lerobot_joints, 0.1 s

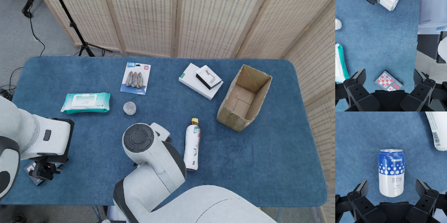R joints 22 3 16 -148 -2 151 29, 349 27 106, 0 0 -100, -55 -83 0, 85. L joints 1 -40 -1 -154 0 113 45, 329 251 309, -1 1 -100, -100 0 1, 85. Camera 242 -31 860, 37 -1 -93, 3 -100 2
{"right_j1.pos": 22.2, "right_j2.pos": 3.4, "right_j3.pos": 16.1, "right_j4.pos": -147.9, "right_j5.pos": -2.2, "right_j6.pos": 151.0, "right_j7.pos": 28.6, "right_grip.pos": 100, "left_j1.pos": 0.6, "left_j2.pos": -39.9, "left_j3.pos": -0.6, "left_j4.pos": -153.5, "left_j5.pos": 0.2, "left_j6.pos": 112.6, "left_j7.pos": 45.1, "left_grip.pos": 100}

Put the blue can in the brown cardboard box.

{"right_j1.pos": 22.1, "right_j2.pos": 6.9, "right_j3.pos": 15.6, "right_j4.pos": -148.0, "right_j5.pos": -5.0, "right_j6.pos": 154.6, "right_j7.pos": 30.9, "right_grip.pos": 100, "left_j1.pos": 0.6, "left_j2.pos": -39.9, "left_j3.pos": -0.6, "left_j4.pos": -153.5, "left_j5.pos": 0.2, "left_j6.pos": 112.6, "left_j7.pos": 45.1, "left_grip.pos": 100}
